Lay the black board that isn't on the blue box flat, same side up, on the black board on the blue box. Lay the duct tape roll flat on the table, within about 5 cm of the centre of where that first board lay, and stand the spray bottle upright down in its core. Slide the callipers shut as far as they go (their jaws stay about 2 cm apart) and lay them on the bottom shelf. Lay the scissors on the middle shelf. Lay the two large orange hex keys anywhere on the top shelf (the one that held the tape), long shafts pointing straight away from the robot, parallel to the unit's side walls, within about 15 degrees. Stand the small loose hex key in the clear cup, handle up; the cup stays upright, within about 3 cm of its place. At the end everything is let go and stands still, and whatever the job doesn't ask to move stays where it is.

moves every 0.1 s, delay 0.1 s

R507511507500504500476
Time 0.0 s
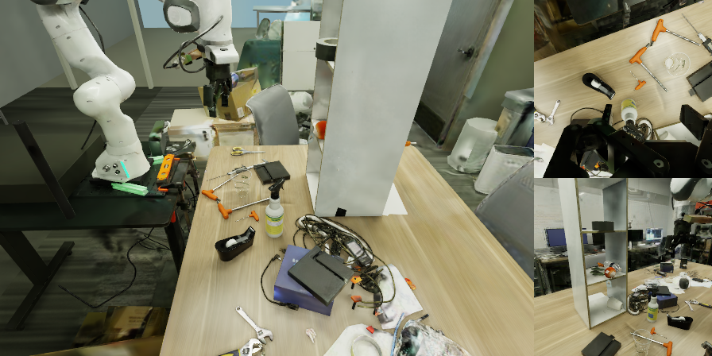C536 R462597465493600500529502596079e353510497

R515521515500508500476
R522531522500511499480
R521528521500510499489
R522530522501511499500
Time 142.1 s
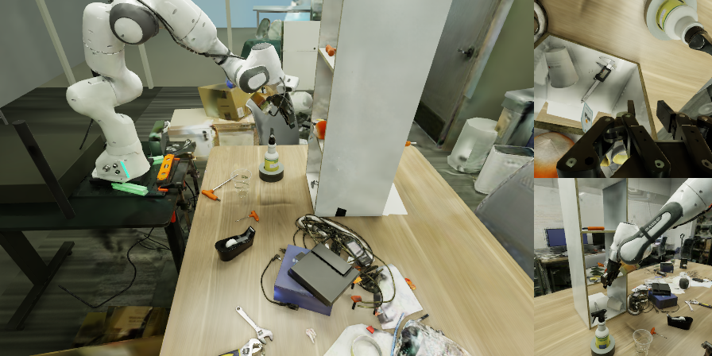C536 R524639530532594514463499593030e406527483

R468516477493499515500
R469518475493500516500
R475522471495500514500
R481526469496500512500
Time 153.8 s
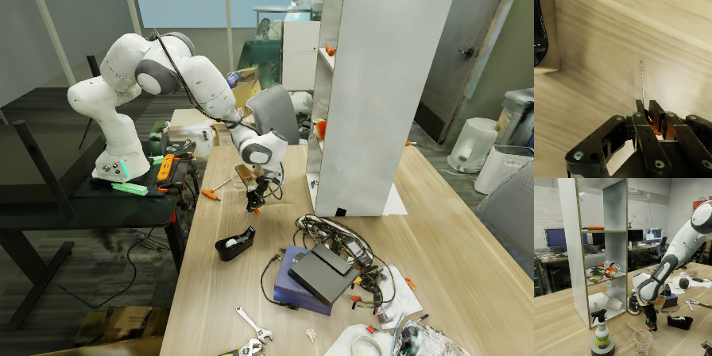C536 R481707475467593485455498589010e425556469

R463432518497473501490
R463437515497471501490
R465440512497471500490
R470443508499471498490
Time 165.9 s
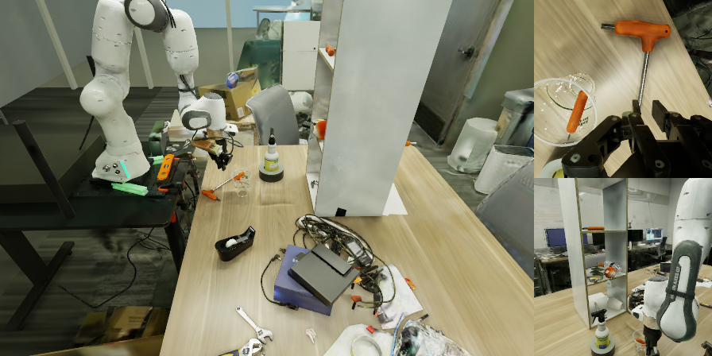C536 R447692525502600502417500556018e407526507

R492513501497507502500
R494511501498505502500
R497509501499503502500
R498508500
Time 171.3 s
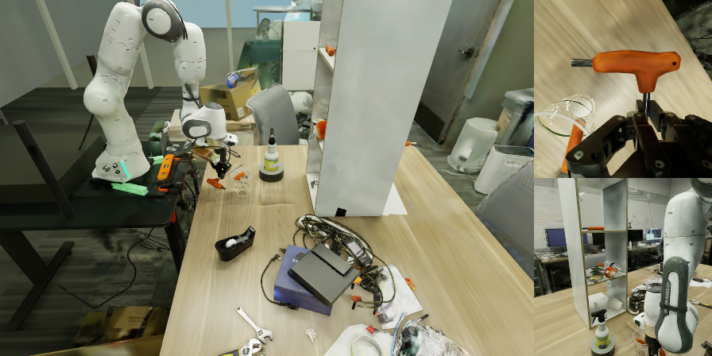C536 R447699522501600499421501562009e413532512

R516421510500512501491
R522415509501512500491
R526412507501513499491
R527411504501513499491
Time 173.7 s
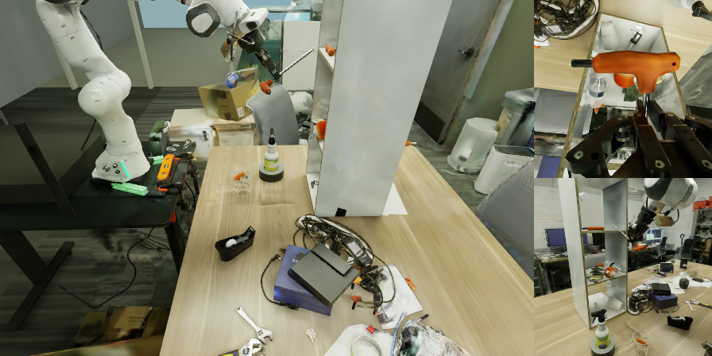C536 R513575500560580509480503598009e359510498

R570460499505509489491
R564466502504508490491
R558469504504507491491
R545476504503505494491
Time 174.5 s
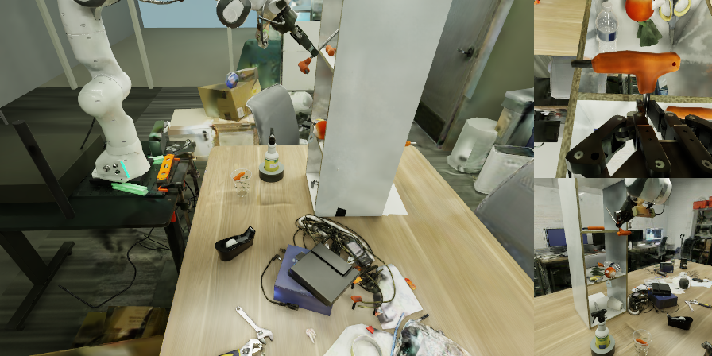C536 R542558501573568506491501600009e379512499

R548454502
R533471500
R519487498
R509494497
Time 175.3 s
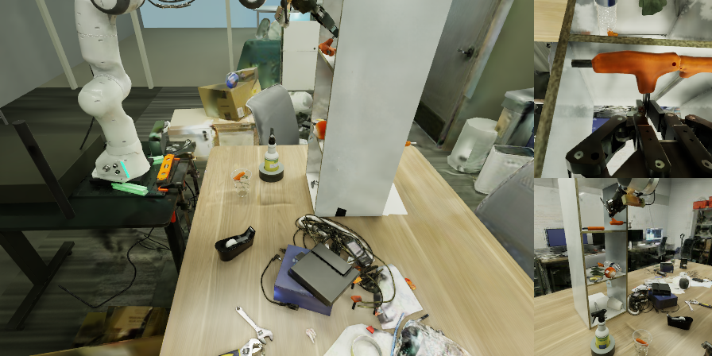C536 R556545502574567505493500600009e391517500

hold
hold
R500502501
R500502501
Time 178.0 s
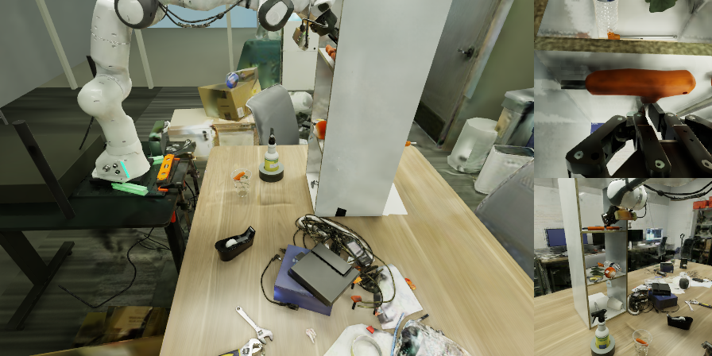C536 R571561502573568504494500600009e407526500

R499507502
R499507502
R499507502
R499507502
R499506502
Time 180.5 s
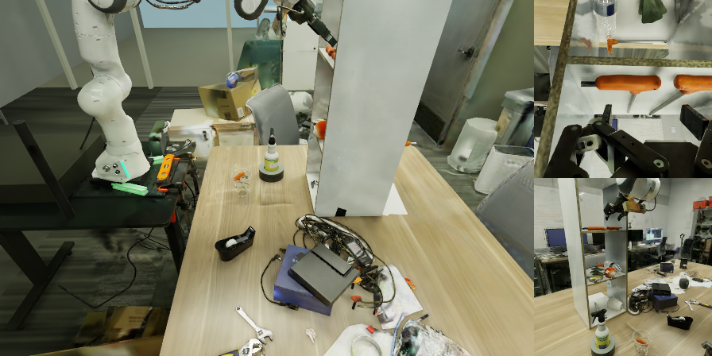C536 R552552502574567505493500600080e388515499

R448461498
R458466498
R468474498
R480485497
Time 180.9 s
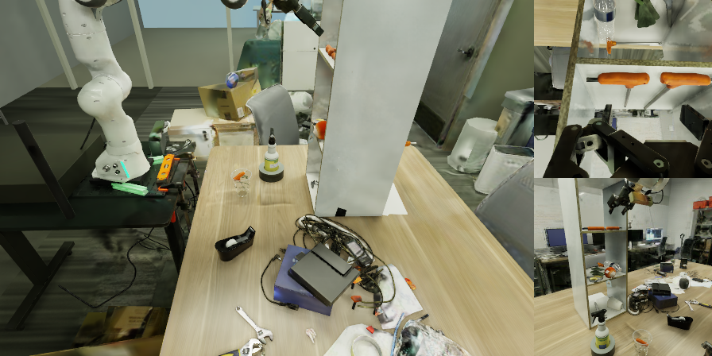C536 R542544502574567506493500600080e378512499

R489494496
R494496496
R495494496
R496492496
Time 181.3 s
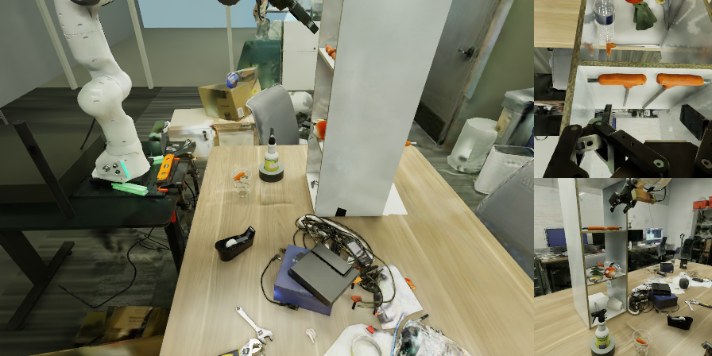C536 R539543502574567506492500600080e374511499

R496493496
R497494497
R499497498
hold
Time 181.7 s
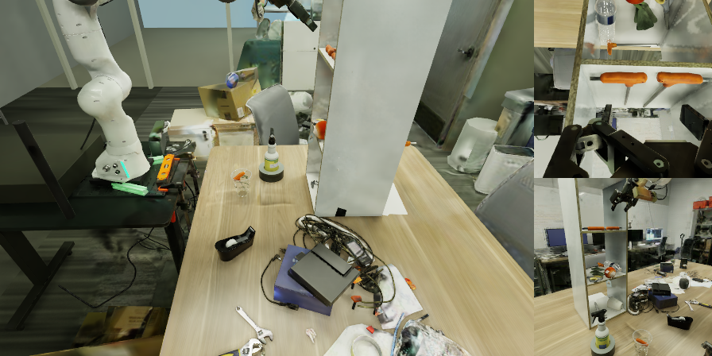C536 R537541501574567505493500600080e373511499

R502501500
R502501501
R502501501
R502501501
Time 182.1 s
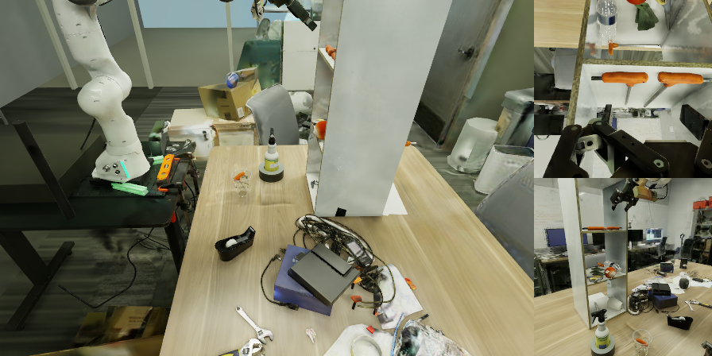C536 R537541501574567505493500600080e373511499

R502501501
R502501501
R502501501
R502501500
R502500500
R502500499
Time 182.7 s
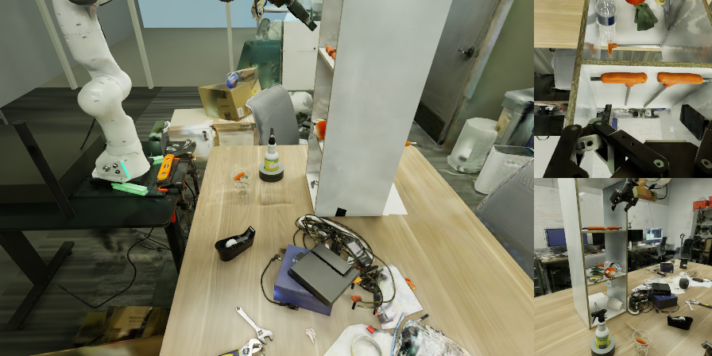C536 R537541502574568505493500600080e373511499

R502499500
R502499500
R502498500
R502498500
R502498500
R502499500
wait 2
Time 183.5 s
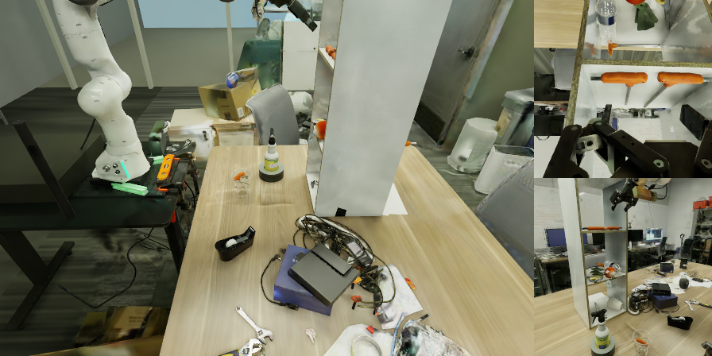C536 R538541501574567505493500600080e373511499

hold
hold
hold
hold
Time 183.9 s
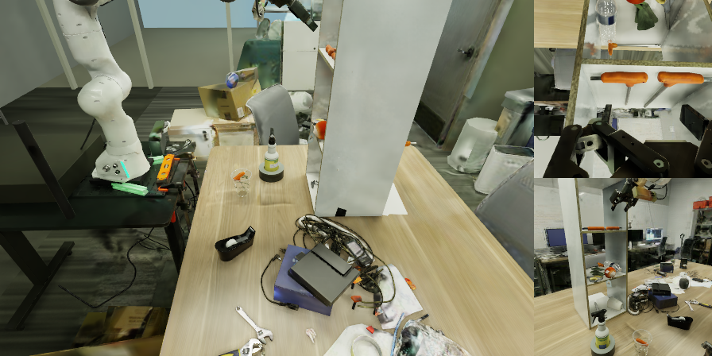C536 R538541501574567505493500600080e373511499

hold
hold
hold
hold
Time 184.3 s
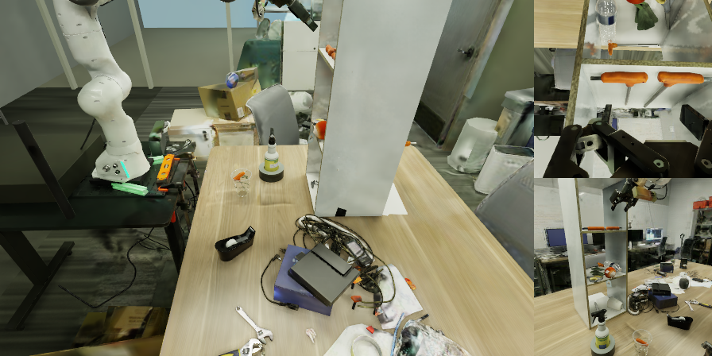C536 R538541501574567505493500600080e373511499

done
